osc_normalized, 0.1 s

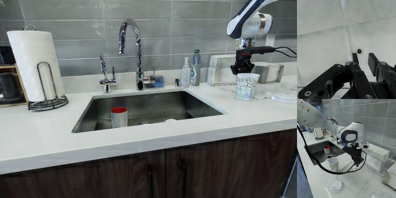R 609 -314 54, -4 -2 -100, 31 95 -3, 24. Camera 123 531 231, 85 -43 -32, -46 -89 -4

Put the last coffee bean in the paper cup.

[0.000, 0.000, 0.000, 0.004, 0.004, 0.007, 0.46]
